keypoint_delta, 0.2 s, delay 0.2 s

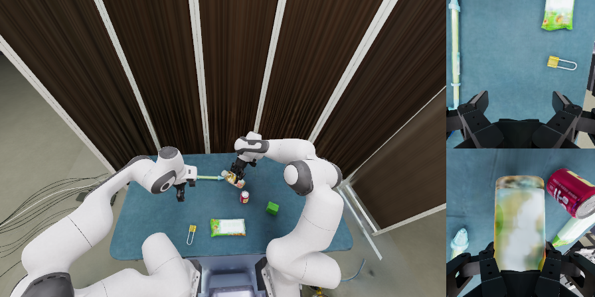R 71 1024 583, -38 78 -49, 40 -34 -85, 50. L -200 856 415, 0 100 1, 7 1 -100, 85. Camera 1128, 0 77 63, 100 0 0

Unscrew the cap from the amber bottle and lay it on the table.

R480504484494453434475484508 L540503515500501497499500506
